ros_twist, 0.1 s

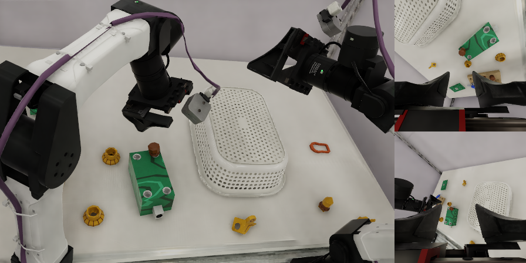R 310 -124 323, 85 45 -27, 29 -83 -47, 91. L 286 105 199, 3 -33 -94, -84 50 -20, 63. Camera -249 190 731, 66 -24 -71, -15 -97 19

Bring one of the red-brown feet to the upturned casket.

right_twist: {linear: {x: 0.000, y: 0.000, z: 0.000}, angular: {x: 0.00, y: 0.00, z: 0.00}}
right_gripper: {position: 0.091}
left_twist: {linear: {x: 0.029, y: -0.068, z: -0.102}, angular: {x: 0.71, y: -0.19, z: -1.08}}
left_gripper: {position: 0.056}
